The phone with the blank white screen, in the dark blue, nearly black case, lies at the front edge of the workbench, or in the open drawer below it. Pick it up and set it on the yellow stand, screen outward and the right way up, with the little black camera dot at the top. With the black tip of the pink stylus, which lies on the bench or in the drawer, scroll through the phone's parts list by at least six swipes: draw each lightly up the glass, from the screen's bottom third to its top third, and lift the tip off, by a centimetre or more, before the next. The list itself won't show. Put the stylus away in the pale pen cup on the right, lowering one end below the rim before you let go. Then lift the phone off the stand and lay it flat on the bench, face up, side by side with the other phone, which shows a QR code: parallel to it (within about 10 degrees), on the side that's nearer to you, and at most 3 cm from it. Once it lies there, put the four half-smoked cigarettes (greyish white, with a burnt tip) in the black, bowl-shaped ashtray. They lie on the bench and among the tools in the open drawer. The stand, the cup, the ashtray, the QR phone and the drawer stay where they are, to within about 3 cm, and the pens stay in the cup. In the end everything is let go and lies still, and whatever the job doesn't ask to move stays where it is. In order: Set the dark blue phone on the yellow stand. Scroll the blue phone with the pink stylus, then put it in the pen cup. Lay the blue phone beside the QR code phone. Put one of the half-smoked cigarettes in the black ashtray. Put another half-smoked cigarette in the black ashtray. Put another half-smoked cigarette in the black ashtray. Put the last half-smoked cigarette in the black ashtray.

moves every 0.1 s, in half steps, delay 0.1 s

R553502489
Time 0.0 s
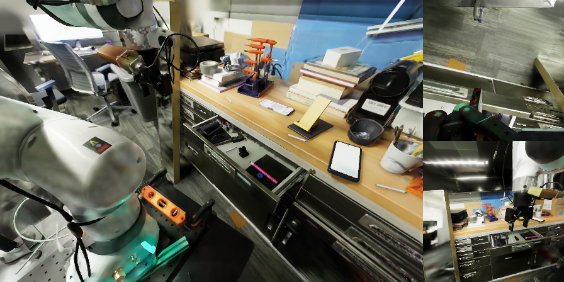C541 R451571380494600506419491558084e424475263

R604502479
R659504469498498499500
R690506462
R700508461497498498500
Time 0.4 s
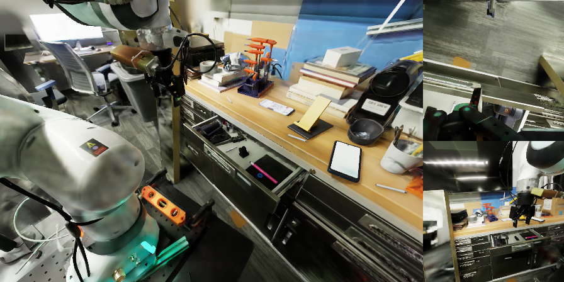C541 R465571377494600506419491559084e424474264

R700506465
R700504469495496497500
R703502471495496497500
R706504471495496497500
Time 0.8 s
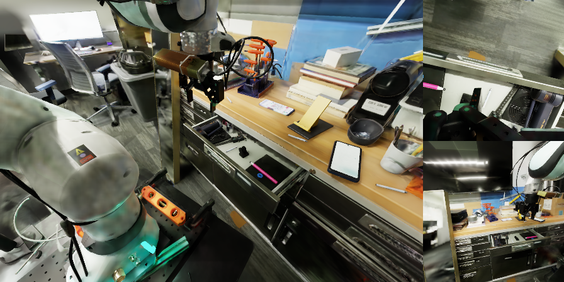C541 R493572370495600506420492559084e428470273

R709506470495496497500
R711506469494496499500
R713508470492496498500
R715508471492496498500
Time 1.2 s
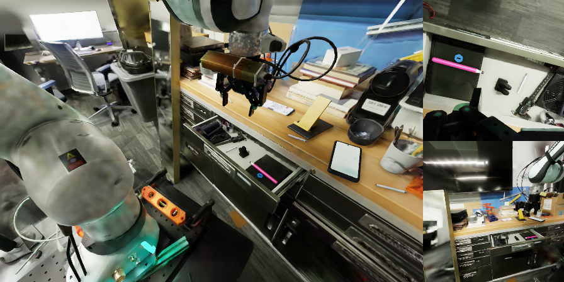C541 R525573363496600505420494559084e441466286

R716508469492496498500
R717510468492494498500
R717508468492494498500
R716508469494496499500
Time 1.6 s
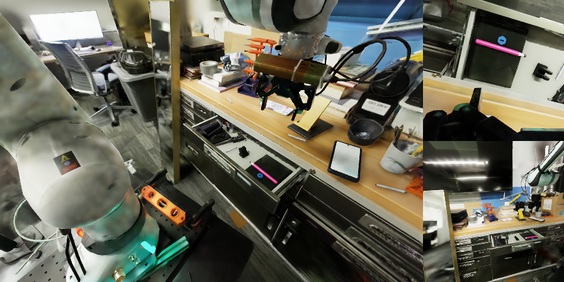C541 R554573357498600503419497559084e456467299

R713508470496496500500
R710508471495496501500
R710506471496496502500
R702526473495496504500
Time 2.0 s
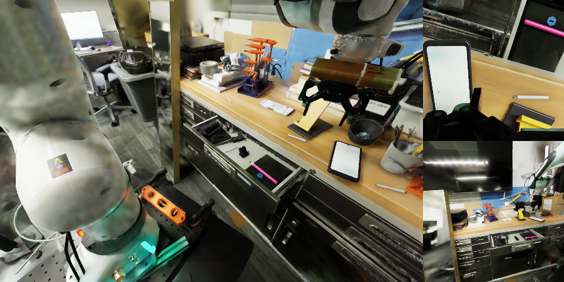C541 R580574351500600501419500559084e472472309

R694544475496496502500
R641572487496496502500
R592590497498494503500
R549568507500494504500
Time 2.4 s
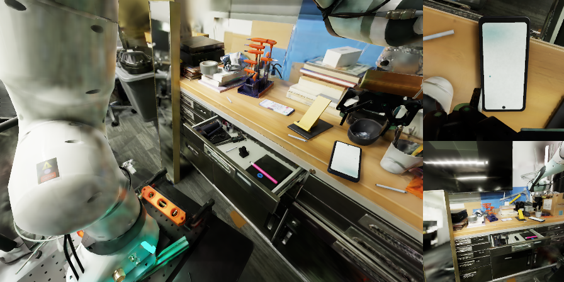C541 R604584346500600499419501559084e490484318

R528534511
R523502513
R517486510
R515484506
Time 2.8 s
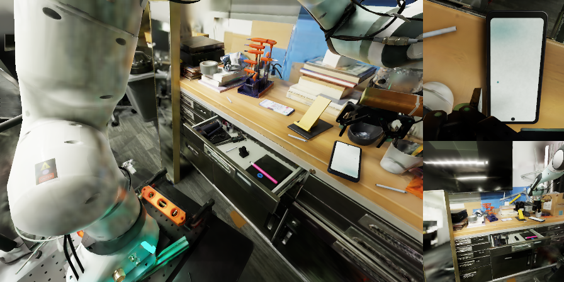C541 R607590347498600497418500558084e495489321

R511486504
R508492502
R503496502
hold
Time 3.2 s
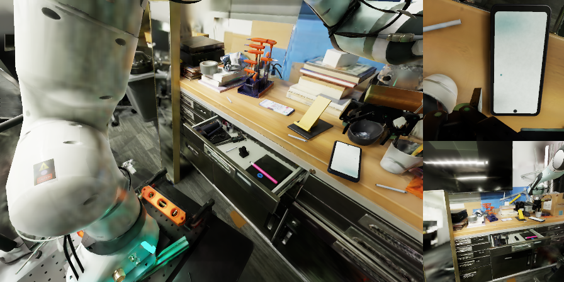C541 R608588347500600499418500557084e495489320

hold
R496502502
hold
hold
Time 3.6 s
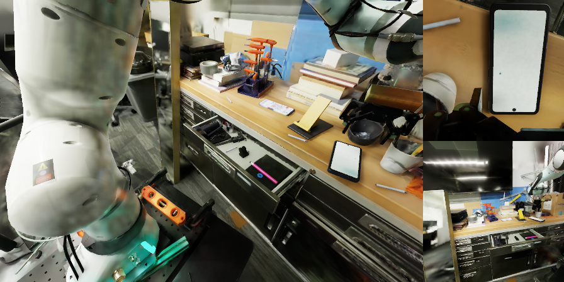C541 R608588348499600500418499557084e495489320

hold
hold
R498530496505502507500
R493560492510502515500
R496584491511500513500
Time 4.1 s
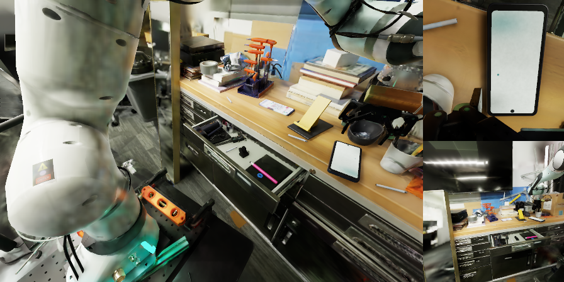C541 R607589348497600501418497557084e496490320

R501598491507500508500
R505584496
R509564505
R511540509
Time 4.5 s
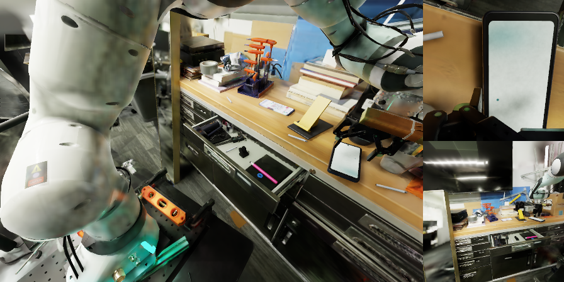C541 R606604346490599504419489557084e501494320

R512524507
R511516504
R511514502
R509510501
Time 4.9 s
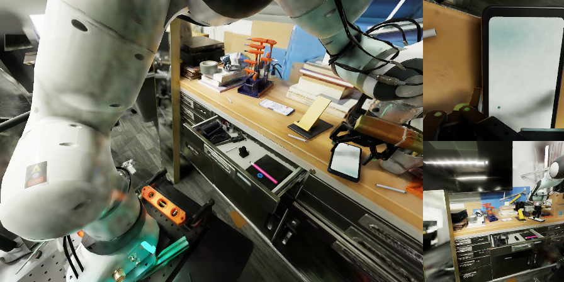C541 R606607347490599504418489557084e503496321

R509508501
R509504501
R509502501
R509502501
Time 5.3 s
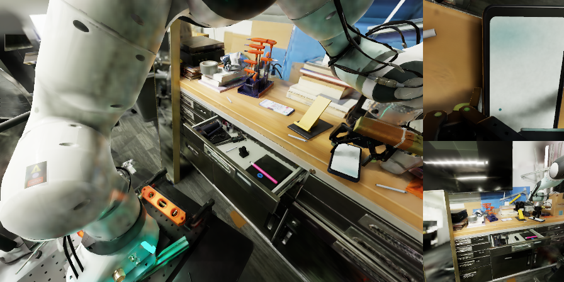C541 R606608347490599504418489557084e503497321

R509502501
R506502501
hold
hold
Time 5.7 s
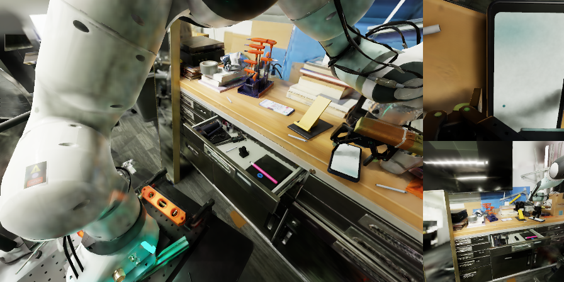C541 R607608347492600505418491557084e503497321

R496502500
R494500499
R495500497
R497498498
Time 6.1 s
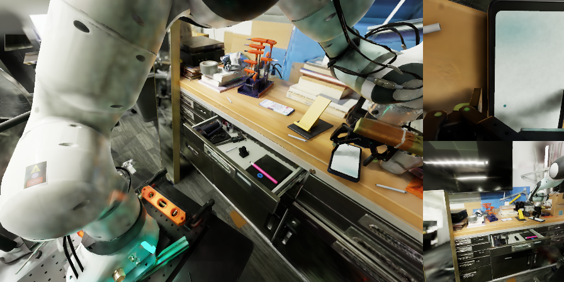C541 R607609347492600505418491557084e503497321

R496498500
R497496501
R497496501
R497496501
R497496501
R497496501
R497496501
R497496501
hold
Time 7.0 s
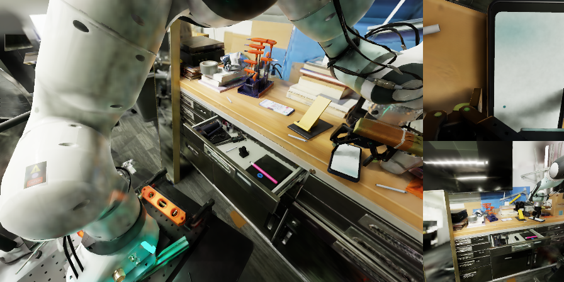C541 R607608347492600505418491557084e503497321

hold
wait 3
R497502501
R492502502
R491502504
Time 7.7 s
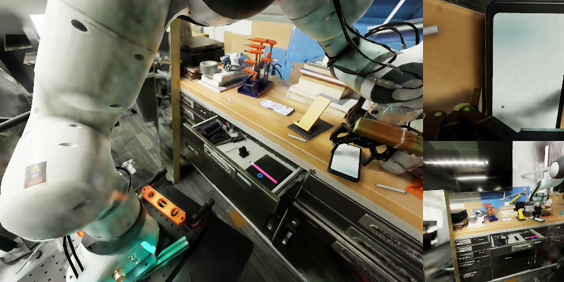C541 R607608347492600505418491557084e503496321

R490500506
R493506505496498495500
R496510502493500492500
R498514499490500490500
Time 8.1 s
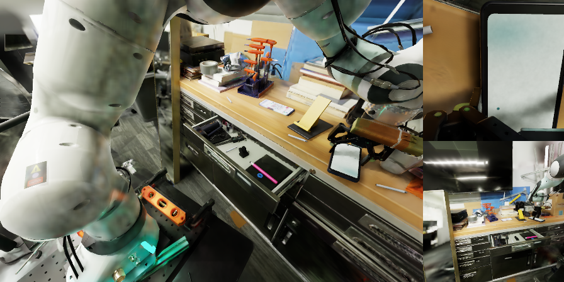C541 R606609348493600505418491556084e502496321

R500514496488500489500
R501512491487500490500
R502510489489502491500
R503508488490504494500
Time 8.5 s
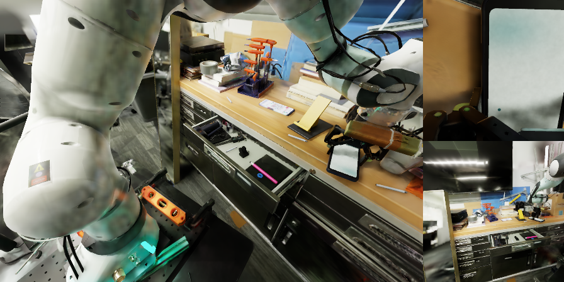C541 R606611349497600503417496555084e501495322

R503508488491506495500
R503510488490506497500
R501512487492506498500
R501512487492504498475
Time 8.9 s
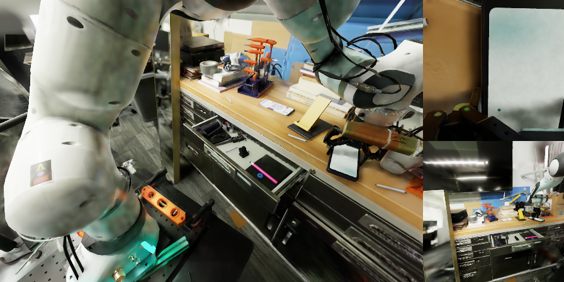C541 R606611349499600503417498555084e500495323

R503512488492504498475
R500514488491504499478
R499514490491504499478
R499488490492504498478
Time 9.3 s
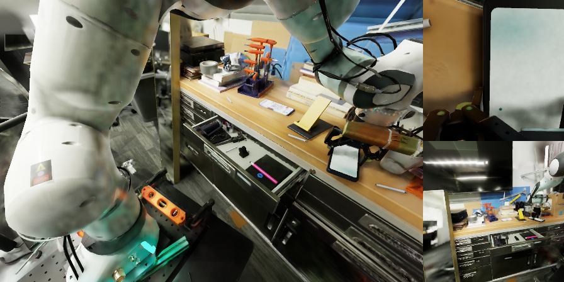C541 R606611348500600502417499555081e500494323

R498460492494504499490
R467426504500512484490
R439394518507520467490
R404374542518530448490
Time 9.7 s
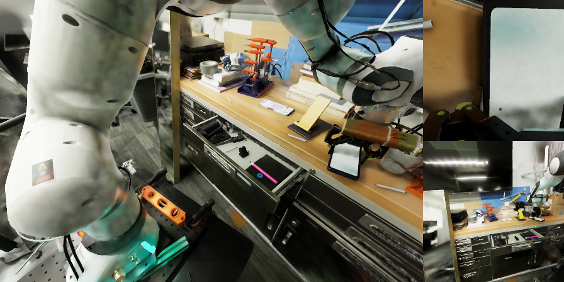C541 R606606349507600502419504558081e494489322

R368366560530534436490
R378374587544536431490
R398386605554536430490
R447400624563532435490
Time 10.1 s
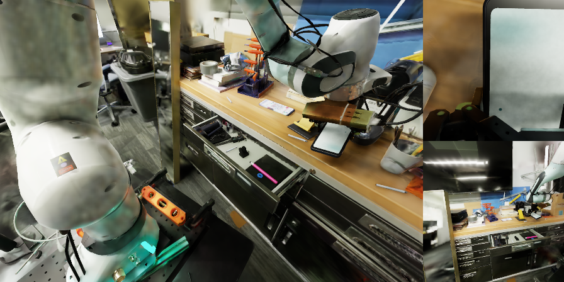C541 R596590360539591512432520571081e478477318

R492408638571528437490
R521418641576518444490
R540426636576508452490
R559470603555504469490
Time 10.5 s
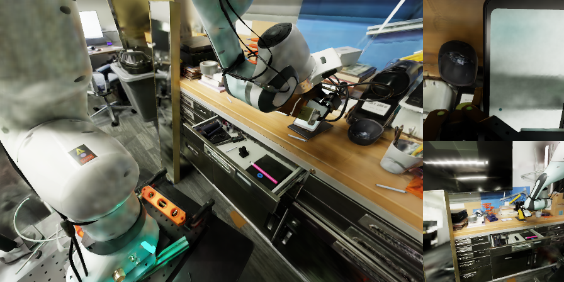C541 R590575384570561537447509585081e474476321

R577508574535502483490
R577514547517502491490
R564504532510500494490
R548492525507500495490
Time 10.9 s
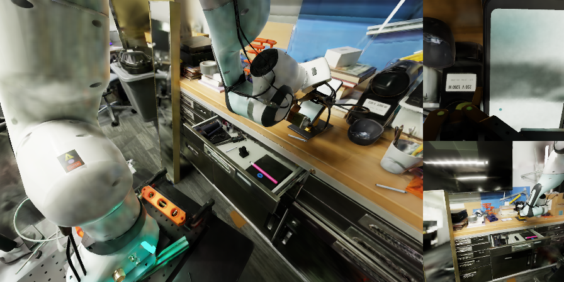C541 R594577390573553544448501586081e481481326

R535484520506500494490
R529482517505500496490
R526484515
R524490511
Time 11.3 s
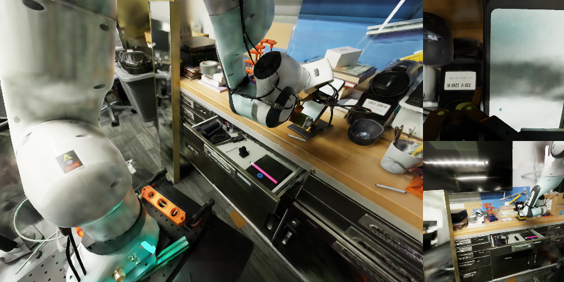C541 R597576392574551544448500586081e483483328

R517498507
R510502503
R503504502
hold
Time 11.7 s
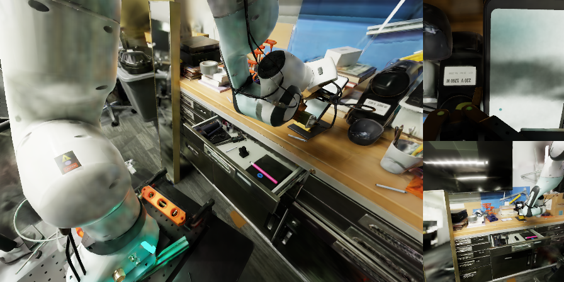C541 R599575393574549545448500586081e484484328

hold
hold
hold
R497498498
R497498498
R497498498
R497498498
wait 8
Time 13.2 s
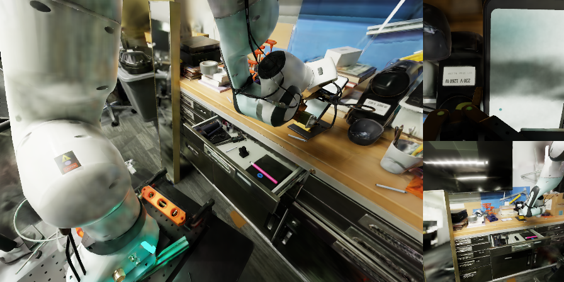C541 R600575394574549545448500586081e485484328

R497502498
hold
hold
hold
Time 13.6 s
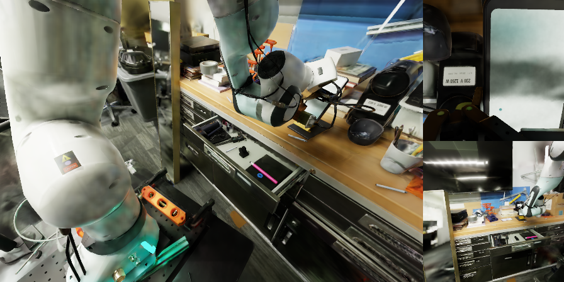C541 R599575393574550545448500586081e484484328

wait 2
R510508506501498498490
R520516514502496497490
R521528512
R520538509
R515542506505500496490
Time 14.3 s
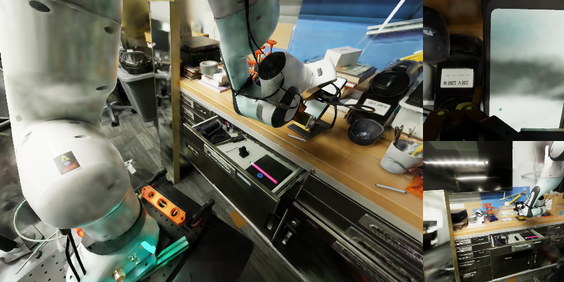C541 R599577393573550546447500585081e485485328

R509542505506500494490
R505536503506500494490
R503532499506500494490
R501526498505500496490
